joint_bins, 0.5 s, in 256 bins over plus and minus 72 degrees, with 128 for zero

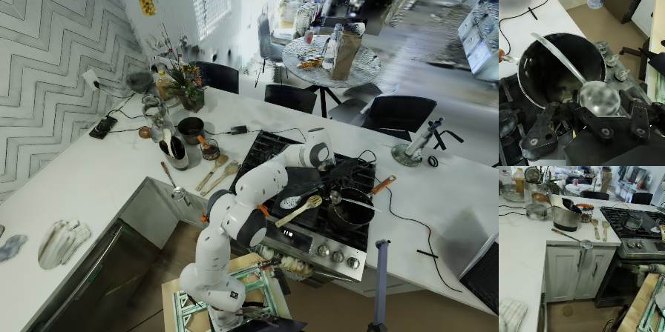R joints -38 23 -28 -87 -28 99 -79, 172 -622 196, -61 -18 -77, -33 94 4, 66. Camera -124 -105 1097, 54 -18 -82, -31 -95 0

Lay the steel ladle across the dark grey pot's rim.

128 128 128 128 128 127 128 255
